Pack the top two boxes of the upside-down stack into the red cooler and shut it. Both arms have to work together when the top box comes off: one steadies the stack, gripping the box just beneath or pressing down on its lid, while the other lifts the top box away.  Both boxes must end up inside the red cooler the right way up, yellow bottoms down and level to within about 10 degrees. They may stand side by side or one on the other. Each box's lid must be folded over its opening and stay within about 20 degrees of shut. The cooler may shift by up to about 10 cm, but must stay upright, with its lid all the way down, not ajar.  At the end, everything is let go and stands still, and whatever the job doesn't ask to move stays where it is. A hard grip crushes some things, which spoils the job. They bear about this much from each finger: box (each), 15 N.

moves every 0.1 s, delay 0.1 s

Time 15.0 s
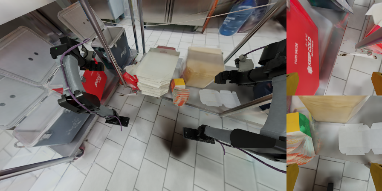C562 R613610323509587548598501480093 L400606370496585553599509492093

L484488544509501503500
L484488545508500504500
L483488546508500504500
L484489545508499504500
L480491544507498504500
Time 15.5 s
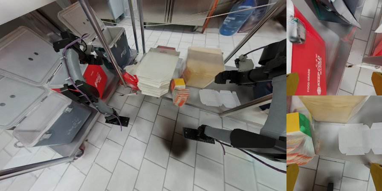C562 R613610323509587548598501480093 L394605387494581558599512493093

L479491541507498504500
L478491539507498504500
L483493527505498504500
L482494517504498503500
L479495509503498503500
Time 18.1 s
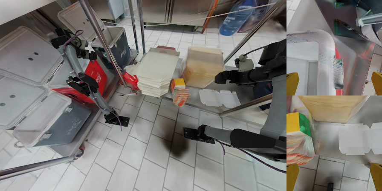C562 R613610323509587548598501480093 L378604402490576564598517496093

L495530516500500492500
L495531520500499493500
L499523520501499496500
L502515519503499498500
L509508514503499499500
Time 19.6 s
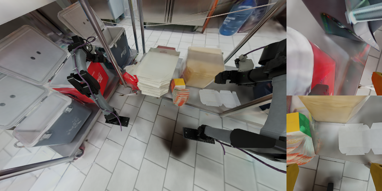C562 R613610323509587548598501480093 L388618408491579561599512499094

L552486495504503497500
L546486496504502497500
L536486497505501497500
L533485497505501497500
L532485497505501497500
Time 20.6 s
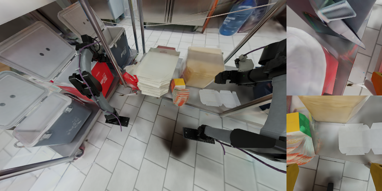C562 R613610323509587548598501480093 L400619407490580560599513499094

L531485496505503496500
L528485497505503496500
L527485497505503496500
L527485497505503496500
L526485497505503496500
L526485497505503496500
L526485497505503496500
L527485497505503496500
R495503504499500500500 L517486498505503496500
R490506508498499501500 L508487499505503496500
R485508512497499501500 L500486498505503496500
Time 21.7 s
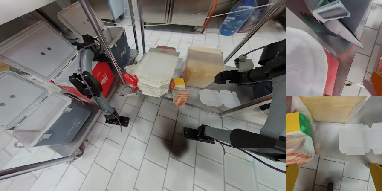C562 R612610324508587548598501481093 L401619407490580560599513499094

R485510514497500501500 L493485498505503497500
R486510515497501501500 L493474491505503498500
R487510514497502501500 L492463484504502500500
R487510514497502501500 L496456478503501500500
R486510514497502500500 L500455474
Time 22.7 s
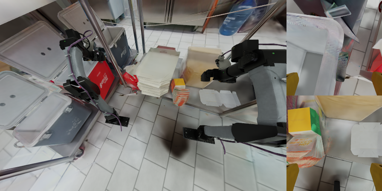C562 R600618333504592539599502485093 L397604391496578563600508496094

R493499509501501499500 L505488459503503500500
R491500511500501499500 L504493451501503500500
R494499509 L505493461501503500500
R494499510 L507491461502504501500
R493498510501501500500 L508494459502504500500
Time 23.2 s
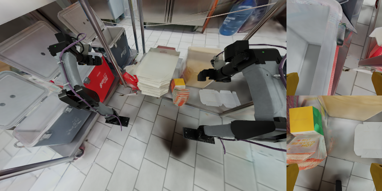C562 R597620335504593537599502485093 L397600378497576565599509494094

R491499511 L507498451501504499500
R494498510 L507495462501503500500
R493499510500501500500 L519495465502505499500
R492499511 L529499466501507498500
R490500512499501500500 L534502461501507498500
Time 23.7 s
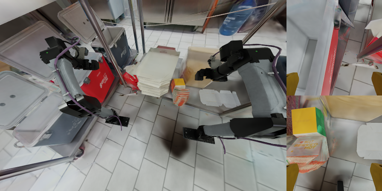C562 R594621338502593536599503486093 L399598365500575566599508491094

R489501510 L541500467502507498500
R490501510499501500500 L547500475503508498500
R490501509 L551503483502508497500
R493499508 L534505488501503497500
R493500508500501499500 L530505489501500498500
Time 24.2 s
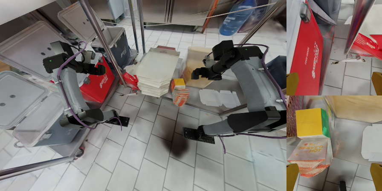C562 R590624341501594533599503487093 L417598356512573568597505477094

R493499509500501499500 L530504489502499499500
R491501511499500499500 L538503489503500499500
R493500509 L523499492504498500500
R493501508 L520500493505496500493
R493501507499501500500 L522502494505496500493
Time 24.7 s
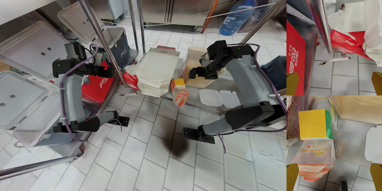C562 R587626344501595531599503488093 L431599352518573566596502471091

R491502509 L533504492505498500500
R493501508 L520500495506496500500
R492502507499501500500 L517500496507494499490
R492502509499500500500 L519502495507494499490
R490503511 L530503492508497498495
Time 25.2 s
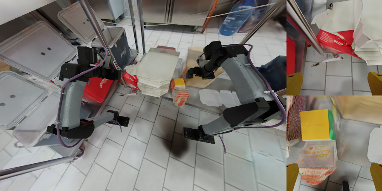C562 R585628347500595530599503488093 L446602348525573564593502462078

R492503508 L518500496508495498500
R492503507499500500500 L515499497508493498488
R493503509 L519500497509493497488
R491504511499500500500 L529503492509497497493
R492503508 L517501497508494497500
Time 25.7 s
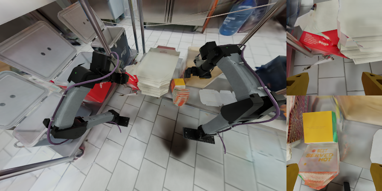C562 R582630349500596527599503489093 L461606342530572563589502454066

R492503508499501500500 L516499500509493496489
R492504508499501500500 L520500500509493495489
R491505510498500500500 L531505496508496496494
R493504508 L521502500507494496500
R493505507 L521503503507493496490
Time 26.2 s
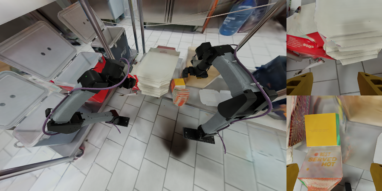C562 R580633353499597525599503490093 L474608337535570563586502449055

R493506506498500501500 L524504502508494495490
R491507508 L533506498508496495495
R492506508 L524504501507495496500
R491506508498500501500 L524503503507494495492
R491505508 L527503502508495495492
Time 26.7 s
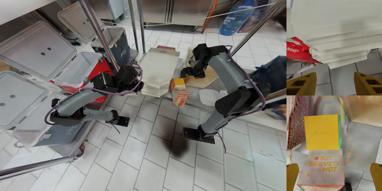C562 R579636354499597523599503490093 L485611334537568563585502448042

R490507509498500502500 L535506498508497495495
R491507505 L525505500507496495500
R491507507 L524504501507495495492
R491507507498499502500 L527503501507496494493
R490509509 L536506498507497494500
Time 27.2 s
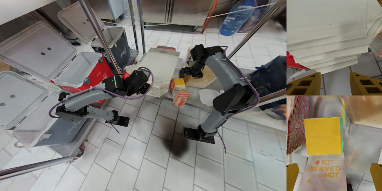C562 R578639357499598521599503490093 L498615331541566563583503444031

R491507507 L527503501506497495500
R490508506498499502500 L527501501507496494493
R489507507498499502500 L530499500507496493493
R489510508498499502500 L538500497507498492500
R490508506498499502500 L529496500507497492500
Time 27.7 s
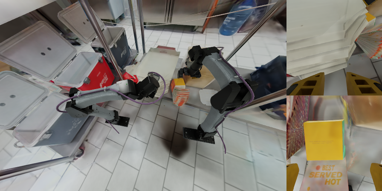C562 R577643360500598519600502491093 L512623328543566562580504440024

R490508505498499503500 L530490501507497491493
R489508506498499503500 L533488501507497490493
R489510508497499503500 L542491498507498490500
R489508507498499503500 L530493499507497492500
R489509506497498503500 L530492499507497492493
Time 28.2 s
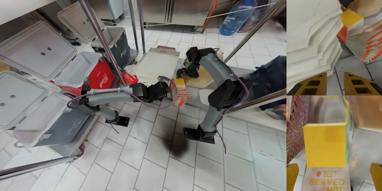C562 R576647362499598517600503491093 L525627325547564561577504437018

R489509505497498503500 L533490499507497491493
R488510507497498503500 L542492498507498490500
R489509504497498502500 L531492499506497492500
R489509504497498502500 L530494499506498492500
R489509505497498503500 L533492499507498492500
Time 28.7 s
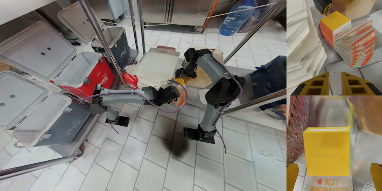C562 R575650364498599515600503492093 L537631323550562560575503434011

R489510507497498503500 L542494498507499491500
R490509504497499503500 L531494499507498493500
R491506501497499502500 L528499505506498494495
R491502499498499502500 L528502512506498494495
R492501499 L533504516506498493500
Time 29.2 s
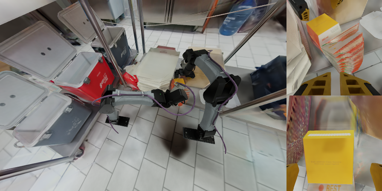C562 R574653366497599514600504492093 L550635322553560560573502432003

R492501498498498502500 L526504512506498494500
R492501498498499502500 L519502515505497494500
R493501498 L516497517504497494500
R496502498 L516496518504497493500
R498502497 L514498516503498494500
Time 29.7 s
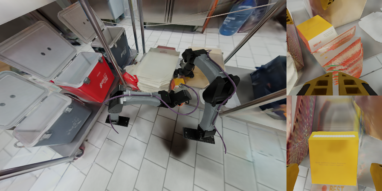C562 R571653367496599514600505493093 L558641326554558561574503433003

R500501497 L512499512503498495500
R500500497 L511497509503499495500
R501500497 L510495508503499495500
R501500497 L509495509503499495500
R501500498 L510495509503498495500
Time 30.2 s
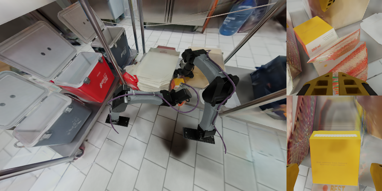C562 R571653367495599513600506493093 L560645329554558561573503432003

L510496509503498495500
L508495507502498495500
L506493505502498495500
L505490505502498495500
L505490504503498495500
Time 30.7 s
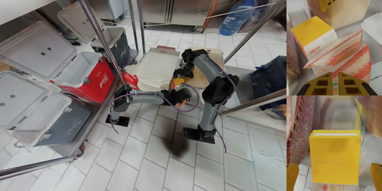C562 R571653366495599513600506493093 L561646330554558561573503432003

L504491504503498495500
L504491504503498496500
L503493504502498497500
L501495504502498498500
L500497504502498499500
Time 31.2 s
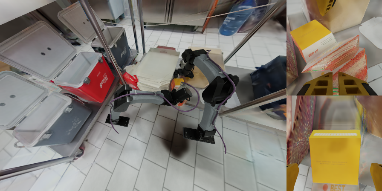C562 R571653366495599513600506493093 L563644331556555562573501432003

L499498503
L498499503
L498500502
hold
hold
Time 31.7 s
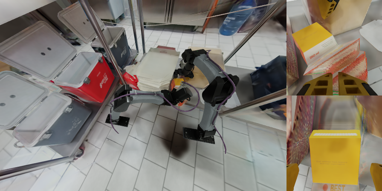C562 R571653366495599513600506493093 L562644331555554563575502433003

hold
hold
R498511495 L500502501
R495522491 L501502502
R495519492 L501503503
R494502502506500500500 L502503504
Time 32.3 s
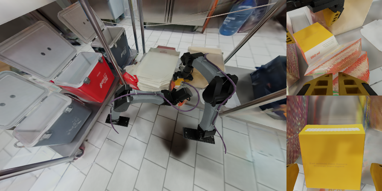C562 R571661362495600506599506492093 L562644332555554564575502434003

R496496505508499500500 L503502503
R498502504507499500500 L504501503
R499507502506499500500 L504500503
R499507504506499500500 L504500503
R498498507507499500500 L504500501
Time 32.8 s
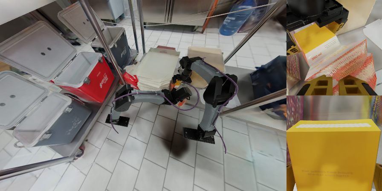C562 R571665361495600507600506492093 L563646334554554564575503434003

R498495507507499500500 L504499499
R498495507506499500495 L504499498
R498495506506499500495 L503498498
R498495506506499499495 L503499497
R498495506506499499508 L503499497
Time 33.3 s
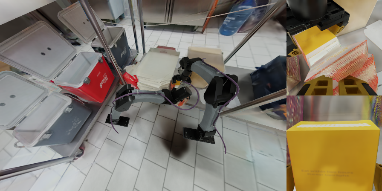C562 R571665361495599508599506492092 L563646335554554565575503434003

R498495506505499499500 L502500497
R499496505504500500500 L502504497
R500496504 L502509497
R500497502 L501512498
R500497502 L500516498
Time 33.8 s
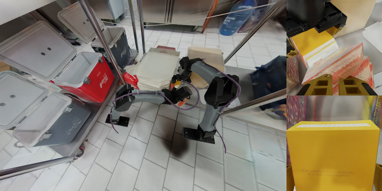C562 R570665363495599512600506493093 L564645335555553565575501434003

R501498500 L498518497
R501498499 L496521497499502502500
R501498499 L495524497499502503500
L495524497498501503500
L496519498499501503500
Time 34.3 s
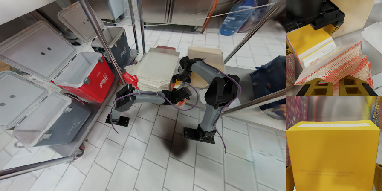C562 R570664363495599513600506493093 L565647335557552564575501434003

L495517498499501503500
L494516498498501503500
L494517498498501504500
L494516498498501504500
L493516498498501504500
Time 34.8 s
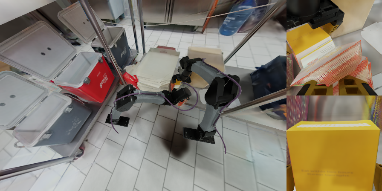C562 R570664363495599513600506493093 L565648334557552564575500433003

L494514498499500504500
L495509499
L498505499
L498504499
L498504500
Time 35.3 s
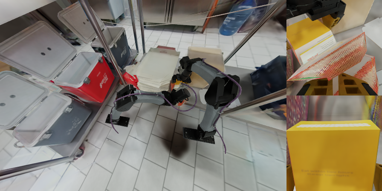C562 R570664363495599513600506493093 L564651334556553563574501433003

L498504500
L498504500
L498504500
L498504500
L498503500
L498503500
L498503500
L498503500
L498502500
L498502500
L499502500
L499502500
L499502500
L499502500
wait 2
R501493501
R502486501
R504473503502500499500
R505464503503499499500
R507458502504500499500
R509455501505500499500
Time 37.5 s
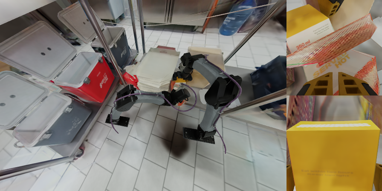C562 R570654365495598517600507493093 L564651334556554563574501433003

R509468498503500499500
R505482497
R501493497
R500499497
hold
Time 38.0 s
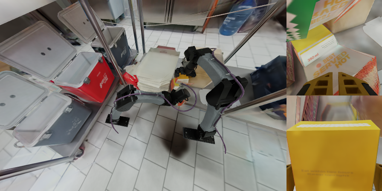C562 R572647365496598520599506491093 L564651334556554563574502433003

hold
hold
hold
hold
hold
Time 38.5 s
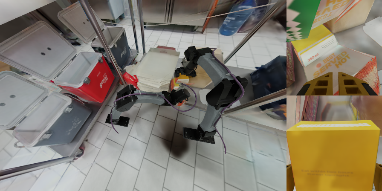C562 R572646365496598520600506493093 L564651334556554563574502433003

hold
R500496500 L500495500
R500491500 L500491500
R500487500 L500487500
R500488500 L501483500
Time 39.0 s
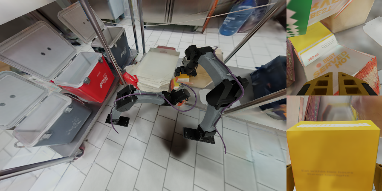C562 R572642366495597523600506493093 L564651334555554563574502433003

R500492498 L501480500
R500496497496500500500 L502476500
R500501497495500500500 L502468500500500497500
R500504499495500500500 L503460501500500496500
R501503496498497502500 L497449494499501493500
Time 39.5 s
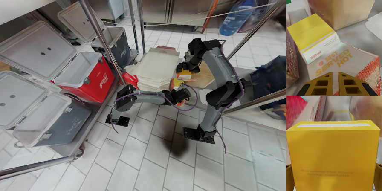C562 R572632365495596526600507494093 L562651334551559563574507433003

R503501493500494504500 L491440488498501490500
R504497490502491505500 L486429483498502487500
R502493492503493505500 L490431487498501486500
R497492498505494505500 L497438488499502484500
R494490498508492507500 L491445487493503482507
